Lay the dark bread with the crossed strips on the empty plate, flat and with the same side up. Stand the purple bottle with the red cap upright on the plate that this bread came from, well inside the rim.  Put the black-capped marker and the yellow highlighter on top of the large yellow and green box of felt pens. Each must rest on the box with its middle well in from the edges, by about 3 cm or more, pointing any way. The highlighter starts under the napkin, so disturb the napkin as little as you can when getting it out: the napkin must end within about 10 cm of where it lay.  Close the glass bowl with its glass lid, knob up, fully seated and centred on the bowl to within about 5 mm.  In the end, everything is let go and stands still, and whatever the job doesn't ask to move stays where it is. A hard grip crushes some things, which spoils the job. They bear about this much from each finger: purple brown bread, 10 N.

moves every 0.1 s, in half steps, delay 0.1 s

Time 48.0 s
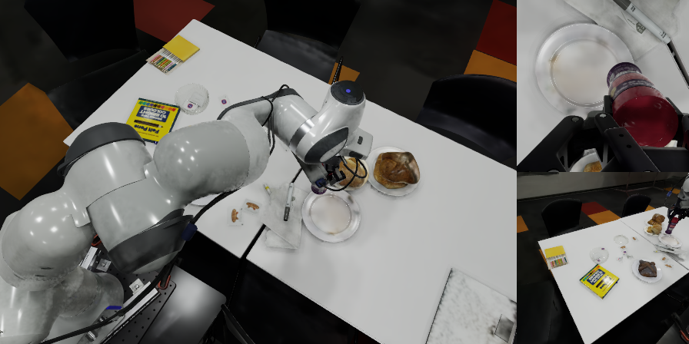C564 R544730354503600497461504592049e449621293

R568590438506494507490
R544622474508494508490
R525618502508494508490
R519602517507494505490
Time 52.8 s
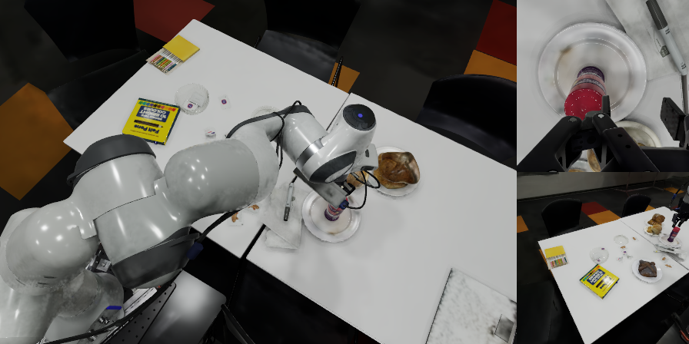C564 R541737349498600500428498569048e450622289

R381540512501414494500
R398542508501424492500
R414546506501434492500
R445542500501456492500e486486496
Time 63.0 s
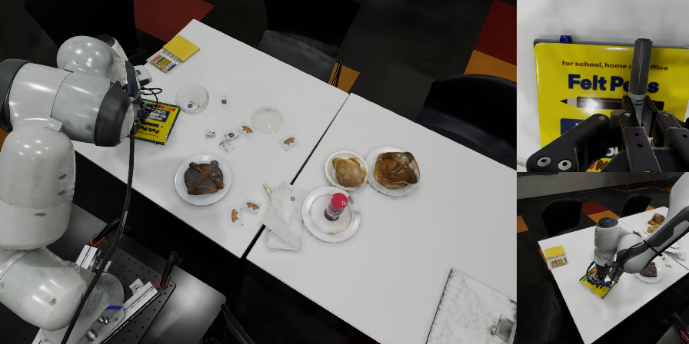C564 R393765427501600499403501523014e413626338

R498518525
R497518523
R495516515
R498510510
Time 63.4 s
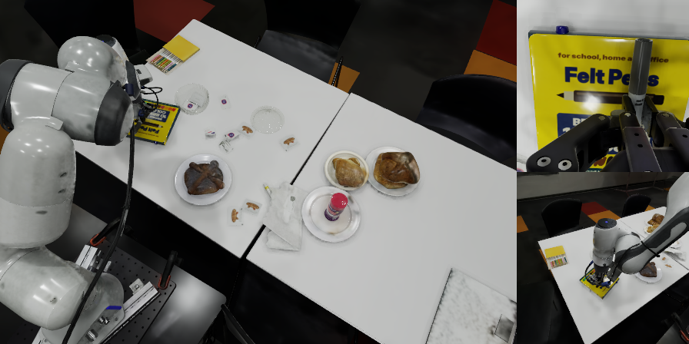C564 R392766429501600500403501524014e413627339

R498504504
hold
hold
hold
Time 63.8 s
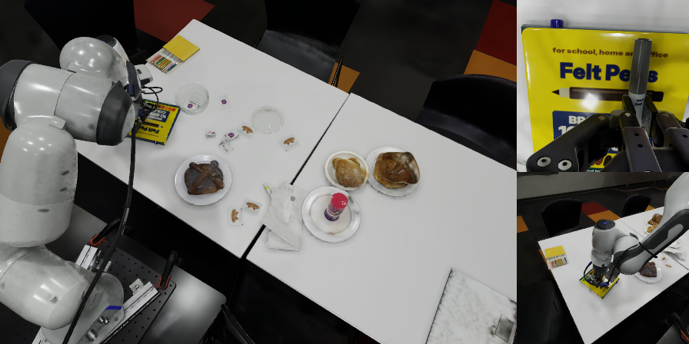C564 R392767431501600500403501524014e413628340

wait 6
R502500496498500499519
R502500496498500499519
R502500496498500499519
R501498498500500500511
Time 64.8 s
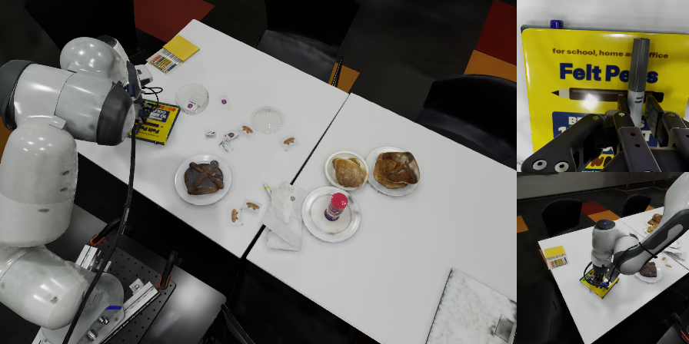C564 R392767431501600500403501524027e413628340

R501496498
R501496498
R501496498
R501496498
R501496498
R501496498
R501496498
R501496498
R501482498
R501468498
R503428497
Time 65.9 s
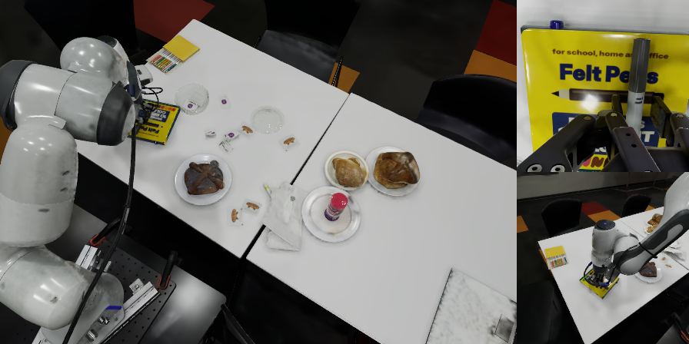C564 R392767431501600500403501524034e413628340

R506394492
R547384462496490500494
R591390431495482502494
R633424401495474502500
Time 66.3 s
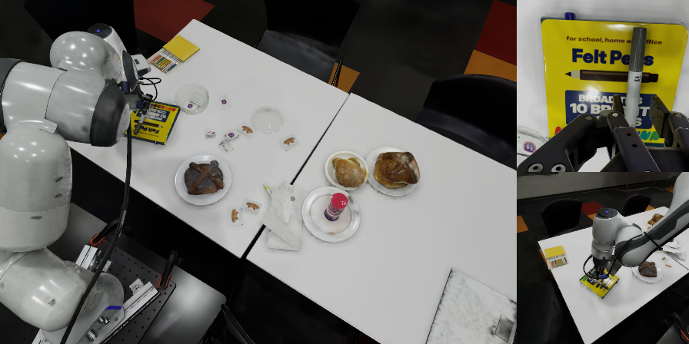C564 R395755431502600502403502523030e414622334

R657456385495470502500
R662480379496466505500
R653488384498464505500
R648490390499464506500e525462423
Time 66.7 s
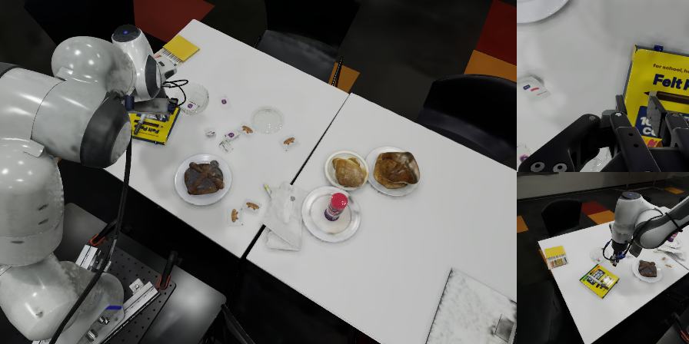C564 R421748416503600500400503509028e420613321

R645486398502464505500e520466428
R645484402502464505500
R649482404503464503500
R653484405503464503500
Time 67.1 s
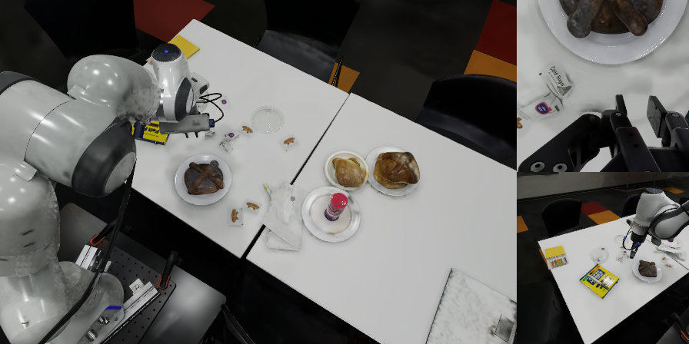C564 R446748400502600499400502493028e425609311

R654486408503464503500
R655486410503464503500
R654488412505464504500
R656488418505464504500
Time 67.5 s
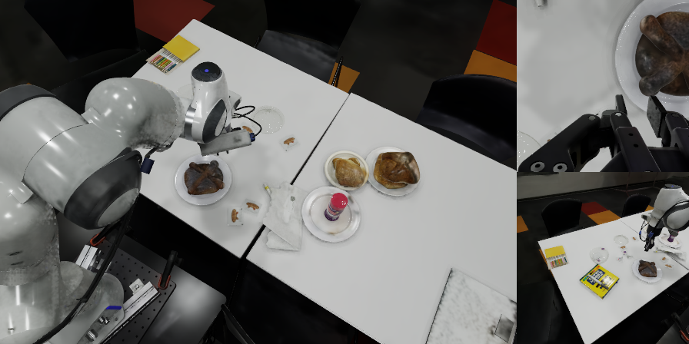C564 R471747384503600498403502477028e430608302

R659488421505464504500
R644502436504468506500e547526472
R625518448503472508500e556538483
R579536480502480510500
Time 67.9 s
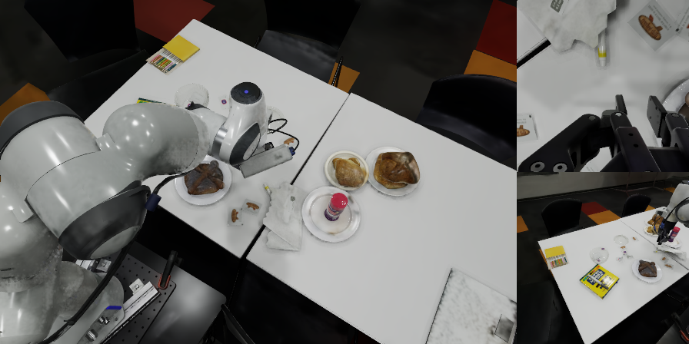C564 R494746368504600499408504462028e435609295

R540548504502486510500
R513540521503492508500
R505528524504494506500
R507514523503494503500
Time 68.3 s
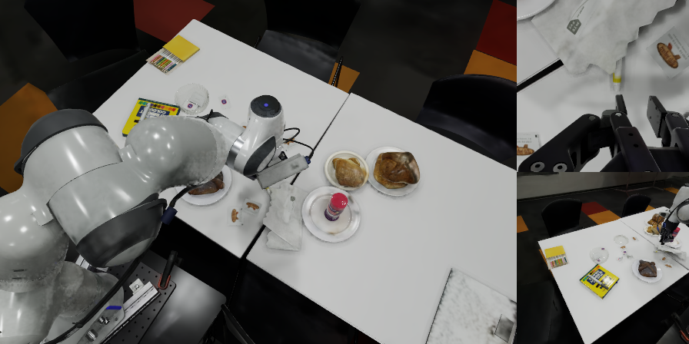C564 R500750364502600499409501458028e440612294

R513506521504494502500
R514504519504494502500
R512506516504494502500
R511506516
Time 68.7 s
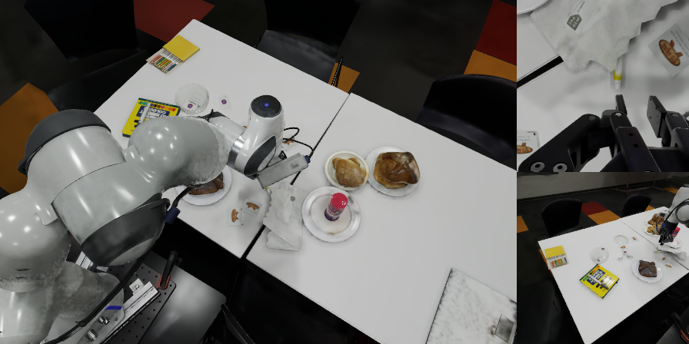C564 R501751365502600500410501457028e441613294

R506508511
R501506507
R498502504
hold
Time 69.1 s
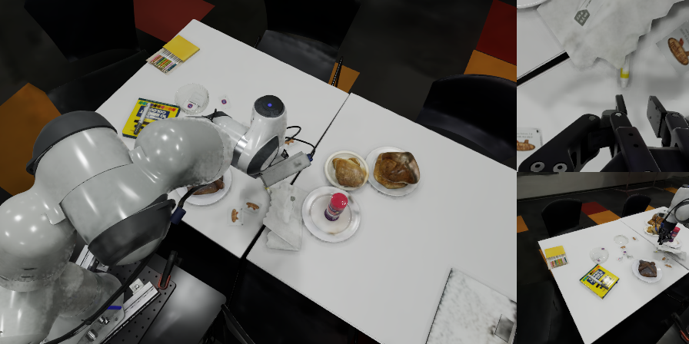C564 R502752367501600501411501455028e442615295

R498496499
R498496499
R497496497
R497496497
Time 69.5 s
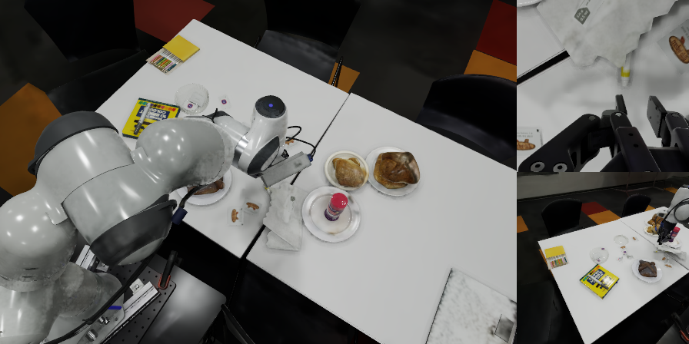C564 R502752367501600501411501455028e442615295

R497496497
R497496497
R497496497
R497496497
R500508496
R501520494
R501546492
R502566495498500499500
R503572497
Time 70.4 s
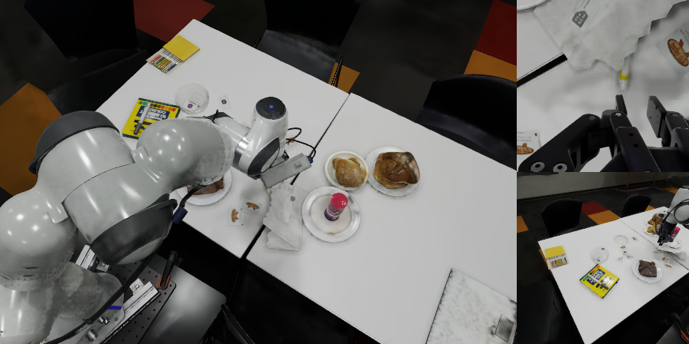C564 R502754366500600500410500456028e443616295

R505574502
R508566506
R511558509
R512550512
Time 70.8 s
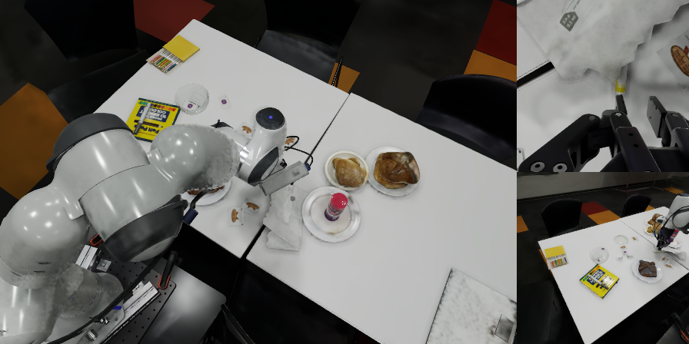C564 R501762365499600500411499454028e446619297

R512542512
R512534512
R512532512
R513532510
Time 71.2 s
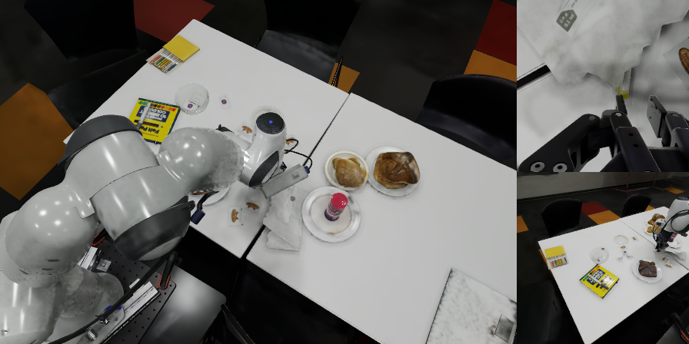C564 R501767365499600500411499454028e448622298

R511534509
R509536508
R509530510
R509524510
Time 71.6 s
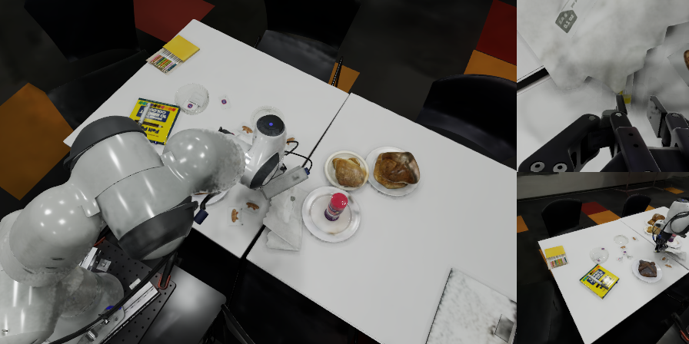C564 R501769365499600500411499454028e449623299

R510518511
R511516509
R509516508
R508516508
